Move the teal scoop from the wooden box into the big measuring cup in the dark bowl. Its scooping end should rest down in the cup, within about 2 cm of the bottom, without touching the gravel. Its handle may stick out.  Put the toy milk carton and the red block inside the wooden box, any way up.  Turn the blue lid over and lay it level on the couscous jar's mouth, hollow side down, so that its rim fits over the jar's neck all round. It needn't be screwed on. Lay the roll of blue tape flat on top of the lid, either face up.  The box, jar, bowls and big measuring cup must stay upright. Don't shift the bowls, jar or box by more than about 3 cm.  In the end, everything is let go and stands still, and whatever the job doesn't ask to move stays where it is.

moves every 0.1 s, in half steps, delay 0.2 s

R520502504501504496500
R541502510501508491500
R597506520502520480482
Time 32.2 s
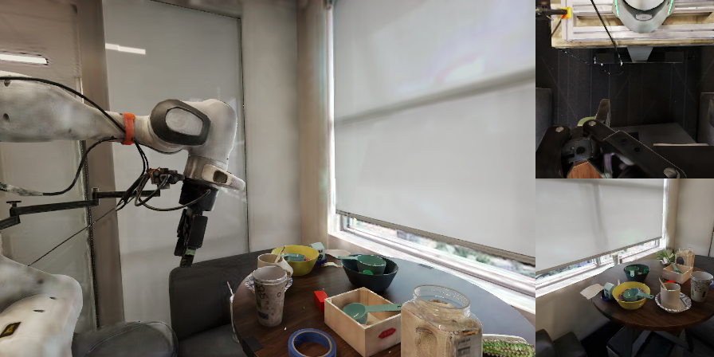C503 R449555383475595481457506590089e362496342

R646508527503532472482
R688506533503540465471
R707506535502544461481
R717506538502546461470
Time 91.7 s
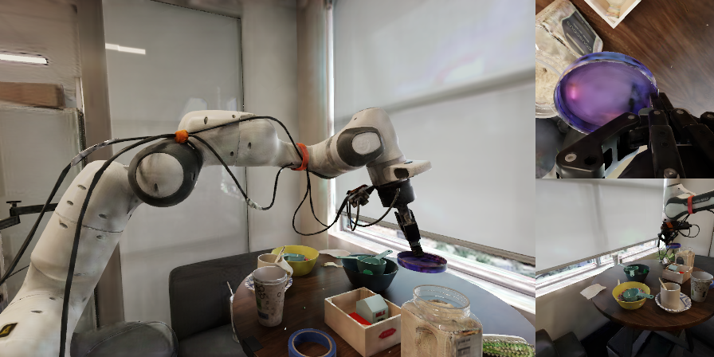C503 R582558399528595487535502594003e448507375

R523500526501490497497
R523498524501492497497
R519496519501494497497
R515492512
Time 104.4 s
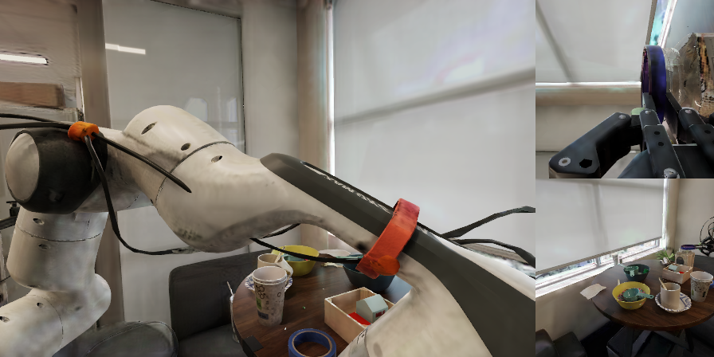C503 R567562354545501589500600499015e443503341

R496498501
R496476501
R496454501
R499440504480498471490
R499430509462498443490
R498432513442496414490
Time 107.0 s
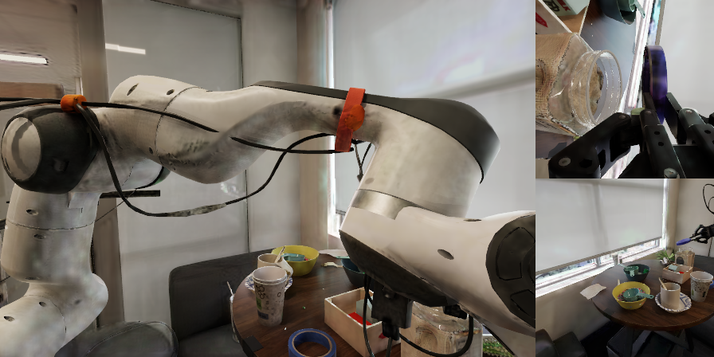C503 R572550362540535585520407529015e436497347

R499512503492504496490
R499510503493504498490
R499510503493504498490
R497508503496504499490
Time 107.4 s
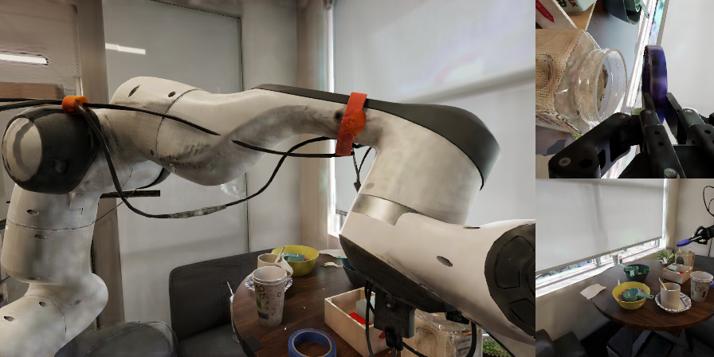C503 R572552362540536584517407532015e436497347

R494504502
R492500501
R491496499
R493494498
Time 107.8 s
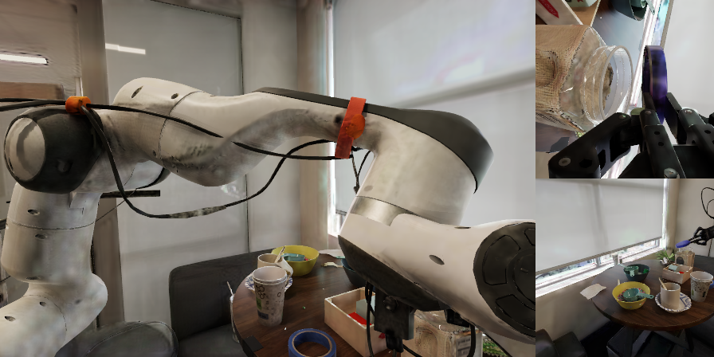C503 R572554362541538583517407533015e436497347

R495496497
hold
hold
hold
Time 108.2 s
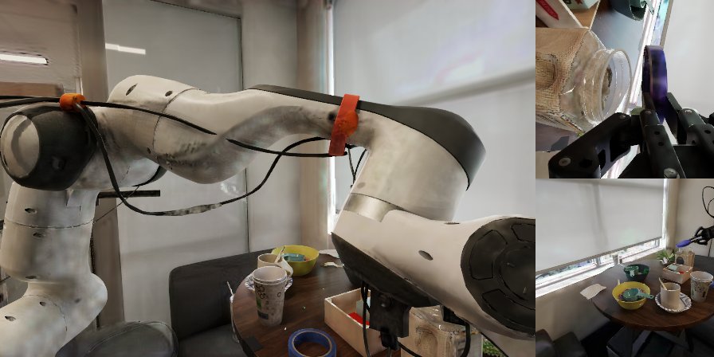C503 R571553362542537583517407533015e435496348

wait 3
R504500499
R504500499
R504500499
R504500499
R504512499
R502524499
R501530497
R501534496
R499524490
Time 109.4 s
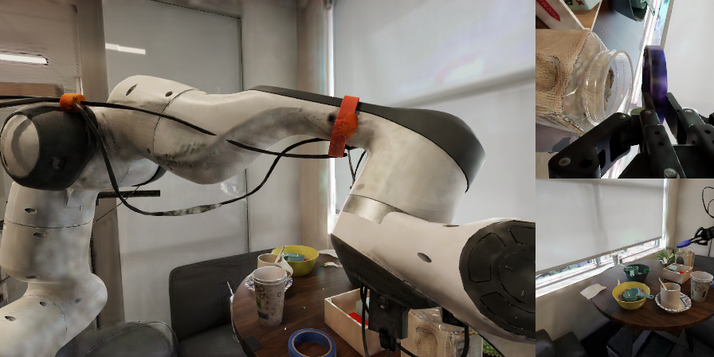C503 R571554362542538583517407534015e435496348

R495514485
R494504481
R491500480
R491498486
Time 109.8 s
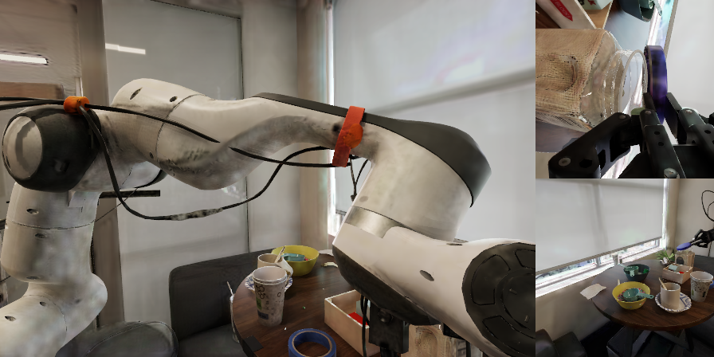C503 R571558361542539582518408534016e436497347

R491498492
R491498499
R491498499
R492498501
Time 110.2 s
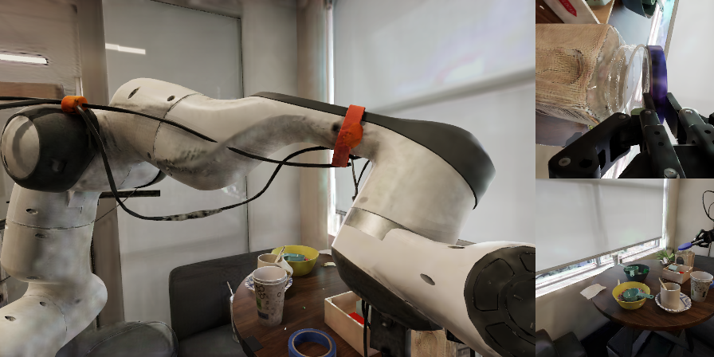C503 R571558359542539582518408534016e436497347

R492496501
R494494502
R497494503
R499496503
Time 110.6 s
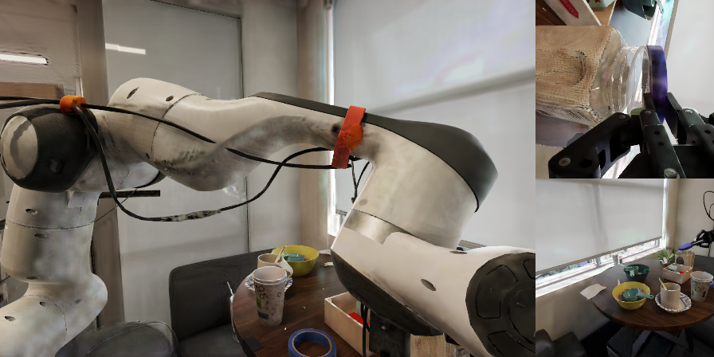C503 R570558358542538582518408534016e436497347

R501496502
R501496502
hold
hold
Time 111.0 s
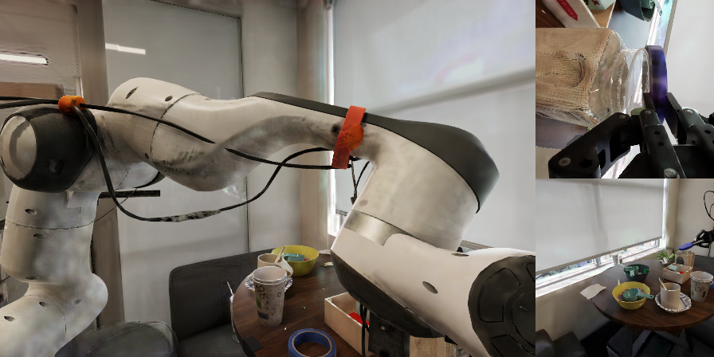C503 R569558359541538583517407534016e436497347

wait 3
R499506496505500496490
R497514492513500494490
R497520491520500489490
R497528486523500488490
R498528488522500489490
R500526487516500492490
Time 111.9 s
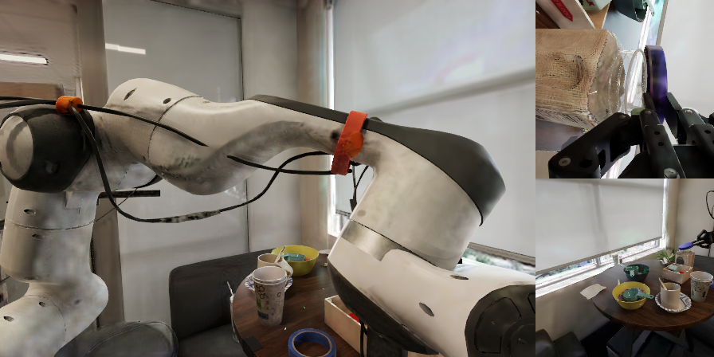C503 R569558358543532585514405528016e436497346

R502520493511500496490
R503516495
R501512497
R501510497
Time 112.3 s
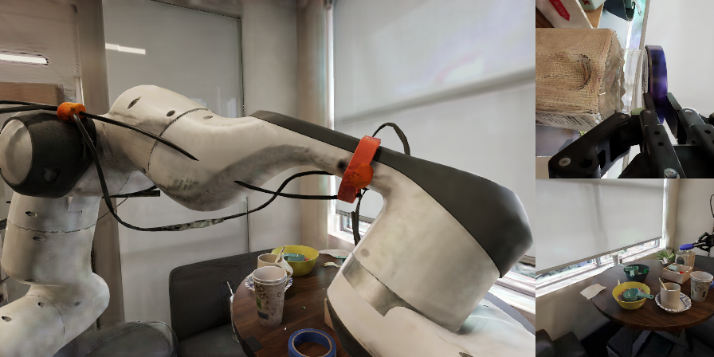C503 R568560357544523587510403520016e438499344

R501510497
R501510497
R501510497500500500514
R501510497500500500505
R501508497500500500506
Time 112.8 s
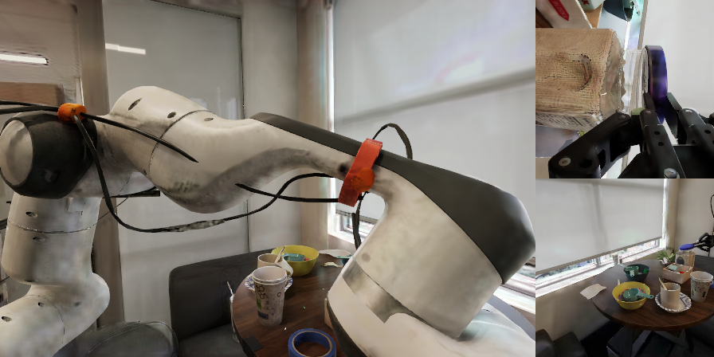C503 R568560357544522587510402520016e438499344

R502508499
R503506501
R503500503
R503496503
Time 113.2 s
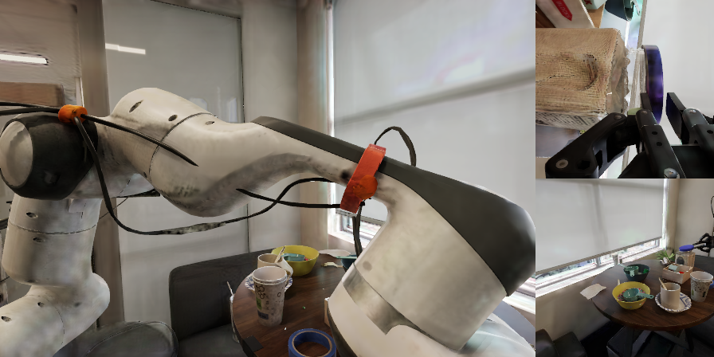C503 R568562356544521587510402519021e438499344

R503494503
R503494503
R503496501
R503496501
R501496496
R496496489
R487496475
R479496461497500503500
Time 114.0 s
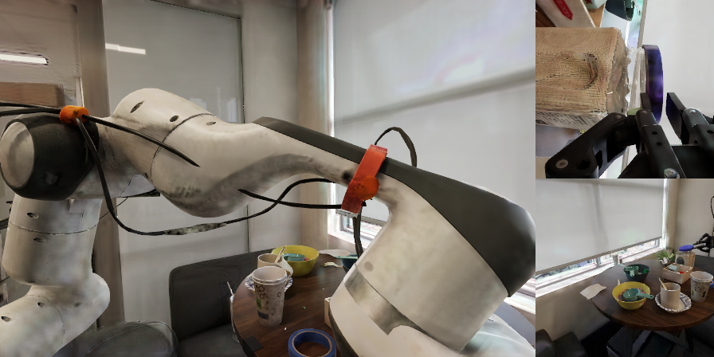C503 R568561356544521587509402519021e439499344

R474494454
R470492453495498504500
R474492466
R480494479
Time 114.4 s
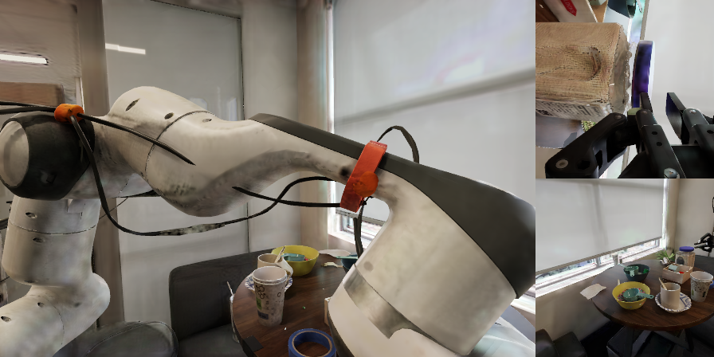C503 R567561352545522586509403520021e438499343

R484496490
R487500494
R488500496
R488500496
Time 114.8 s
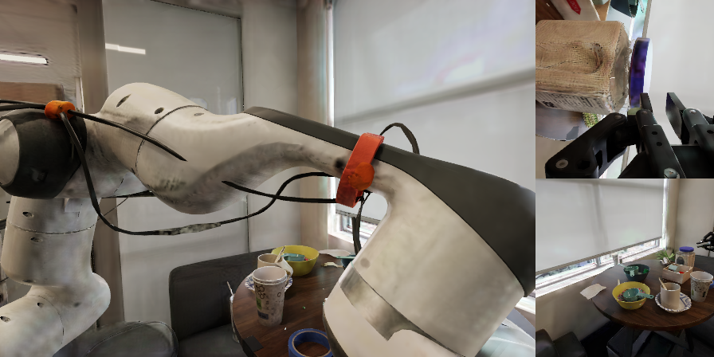C503 R566560349545524586509403522021e437499342

R490500495
R492498494
R494498496
R497498499
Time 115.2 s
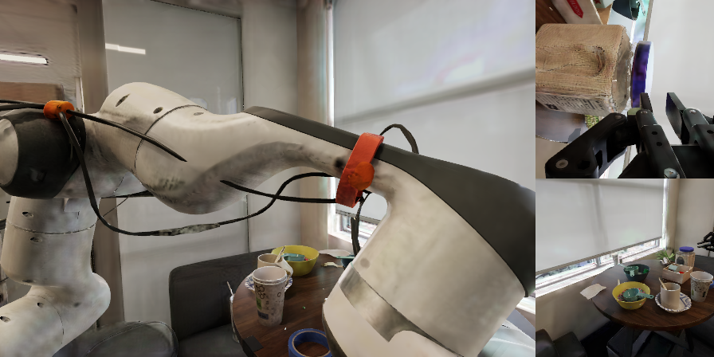C503 R565560349544524587510403522021e437499342

hold
hold
hold
hold
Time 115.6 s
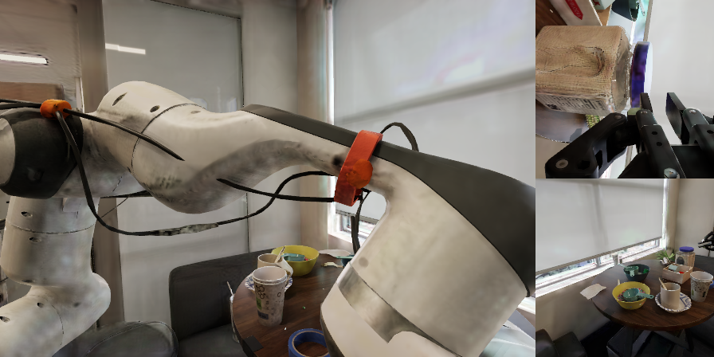C503 R565560349544524587511403522021e437499342

R487502504492498503500
R475504508482496504500
R442506515457494510509
R416506521437492514509
R394508529420492518518
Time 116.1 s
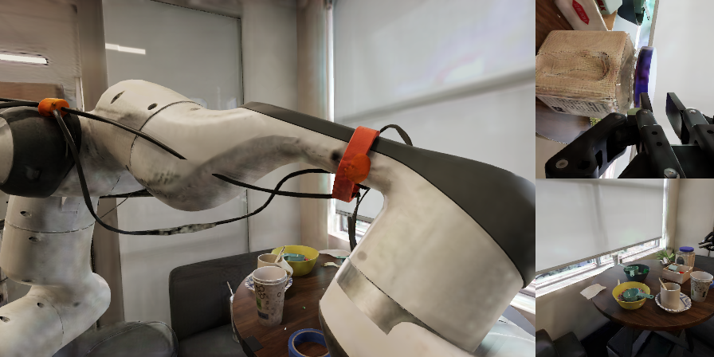C503 R562561349541529587512404527022e435497343

R379504536411490519511
R370516547407490518509
R370532558406488516500
R371558574408488516500
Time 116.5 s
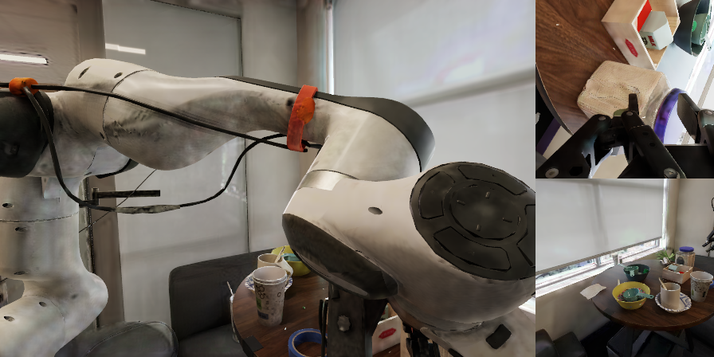C503 R548563351528566570519425563042e421491348

R372578584408486514500
R383588585416486513500
R394588581422486511500
R423570561443490506500
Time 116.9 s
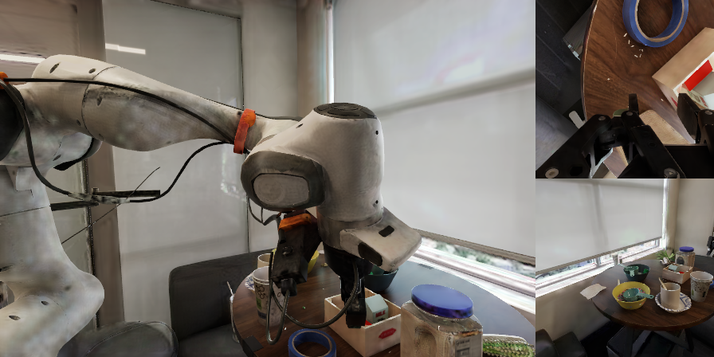C503 R528570361513594532519466592042e403487354

R449552542458492501500
R477530520478494497500
R494514506490496495500
R504506501498498494500
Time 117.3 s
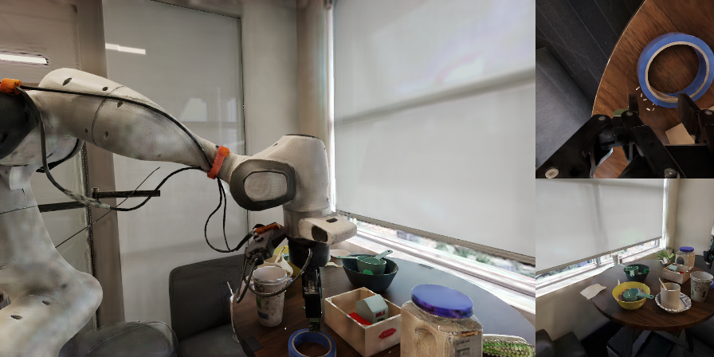C503 R515580371505600501515498599042e395486358

R507504502500498494500
R508504504500498494500
R508504504500498494500
R504504505
